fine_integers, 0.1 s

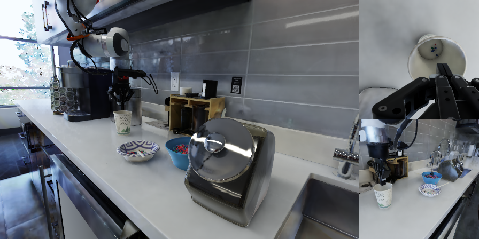R 629 211 135, 0 0 -100, -94 33 0, 4. Camera -6 -442 280, 86 46 -22, 48 -88 3
62904,21124,13471,18186,-25566,2,369

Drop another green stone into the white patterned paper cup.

63015,21029,13444,18117,-25584,38,21
